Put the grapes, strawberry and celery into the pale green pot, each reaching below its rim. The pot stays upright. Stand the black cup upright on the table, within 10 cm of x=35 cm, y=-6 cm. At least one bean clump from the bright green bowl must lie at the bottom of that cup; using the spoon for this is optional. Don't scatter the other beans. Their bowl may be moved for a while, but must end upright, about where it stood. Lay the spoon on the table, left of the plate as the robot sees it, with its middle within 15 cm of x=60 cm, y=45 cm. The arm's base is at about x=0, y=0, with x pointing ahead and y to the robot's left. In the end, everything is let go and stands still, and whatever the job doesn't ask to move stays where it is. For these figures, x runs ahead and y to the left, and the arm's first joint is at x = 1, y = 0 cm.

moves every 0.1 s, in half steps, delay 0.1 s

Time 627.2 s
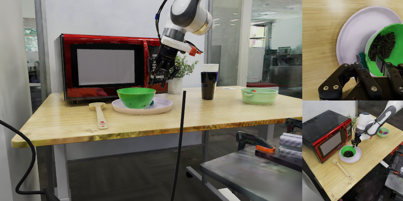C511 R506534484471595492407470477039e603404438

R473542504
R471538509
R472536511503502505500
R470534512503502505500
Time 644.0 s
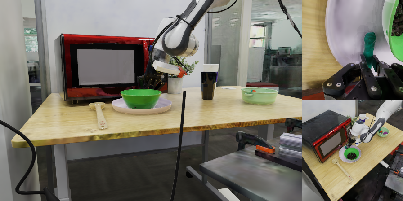C511 R493551501469595509417477449021e590420446

R548470484
R555464481
R557460480
R556458478
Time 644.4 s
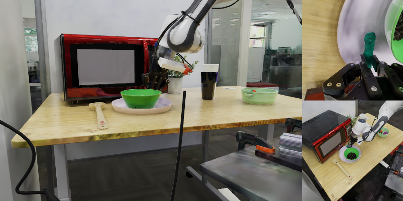C511 R499548500470595508417478449021e594416445

R562454476502496504490
R570450476502490504490
R578446477502486504490
R583444479502484504490
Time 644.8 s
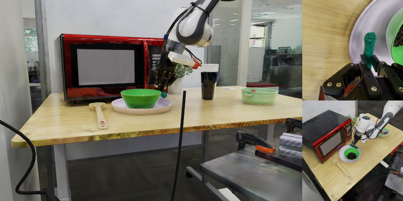C511 R508542496470595507418478447021e602409442

R586444480502484504490
R586444482502484504490
R588448485503482501490
R589452492503482501490
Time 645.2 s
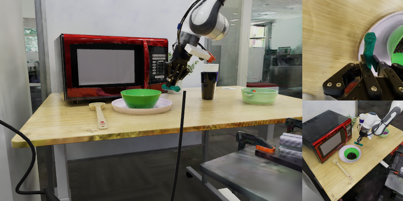C511 R521535493468595504423476440021e614402438

R589456501503482501490
R587460508503482501490
R587464517504484503490
R586468524504484503490
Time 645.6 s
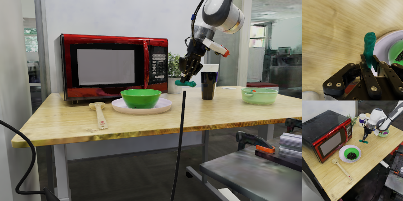C511 R536530491469595499430476433021e626398433

R585472531504484505490
R582474539504484505490
R579476542504484505490e557502480
R575478547505484506490e557508485
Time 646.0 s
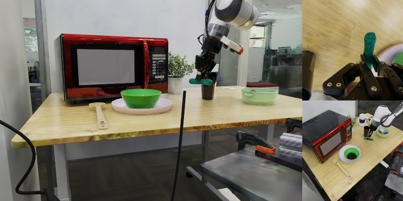C511 R552529493470595497436477427021e636397428

R571478549504482509490
R569478549504482509490
R571476553502484510490
R571476557503484512490
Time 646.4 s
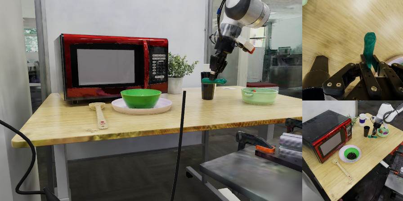C511 R566528495472596493443478421021e643397424

R571474562505484511490
R572474566505484511490
R574474565505484511490
R576476568507484510490
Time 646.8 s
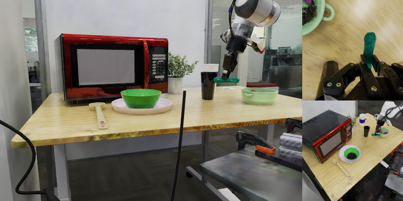C511 R580528498472595490451476416021e650398422

R579476569506484508490e555532499
R580478568506484508490e551532501
R583480569506484508490
R588482570508484507490
